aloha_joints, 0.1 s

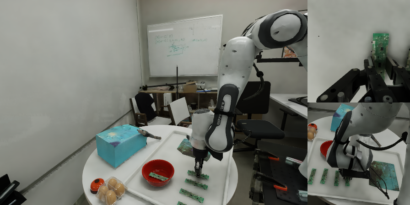R joints 17 36 -3 -138 15 175 -4, 453 90 22, 1 0 -100, -9 100 0, 25. Camera 302 740 590, 50 -82 -27, -86 -51 -5
[0.297, 0.631, -0.051, -2.408, 0.260, 3.050, -0.069, 0.29]

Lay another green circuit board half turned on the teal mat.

[0.347, 0.513, -0.101, -2.462, 0.260, 2.972, -0.028, 0.00]
